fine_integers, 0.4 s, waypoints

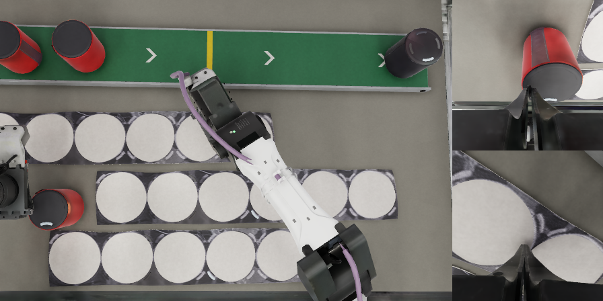R 430 -27 18, 29 18 -94, 51 -86 -1, 0. L 273 338 123, 10 0 -99, 2 -100 0, 5. Camera 303 -12 878, 10 -3 -99, 1 -100 3
42999,-2723,1832,-28924,-7954,-5081,0,27338,33775,12309,-31347,-354,-1639,475

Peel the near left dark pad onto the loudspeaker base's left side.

42694,-3122,441,-28964,-8122,-4752,0,26939,33737,11450,-31367,-216,-1237,0
